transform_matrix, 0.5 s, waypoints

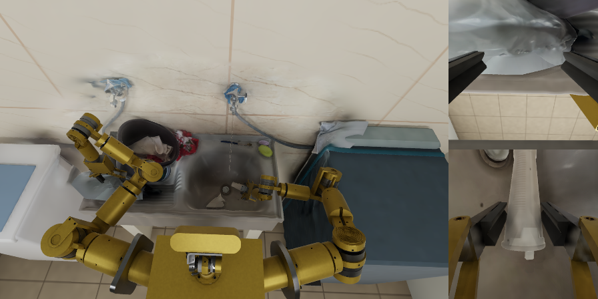R 448 -161 76, 47 16 -87, 86 -31 41, 44. L 346 495 328, 0 1 -100, 2 -100 -1, 91. Camera -126 -31 1387, 54 0 -84, 3 -100 2
right matrix: 0.204 0.859 0.469 0.448 0.936 -0.311 0.162 -0.161 0.285 0.406 -0.868 0.076; gripper: 0.044
left matrix: 1.000 0.018 0.001 0.346 0.018 -1.000 0.007 0.495 0.001 -0.007 -1.000 0.328; gripper: 0.091

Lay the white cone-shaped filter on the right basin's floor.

right matrix: 0.202 0.859 0.471 0.449 0.936 -0.310 0.165 -0.161 0.288 0.407 -0.867 0.061; gripper: 0.000
left matrix: 1.000 0.019 0.000 0.346 0.019 -1.000 0.008 0.495 0.000 -0.008 -1.000 0.328
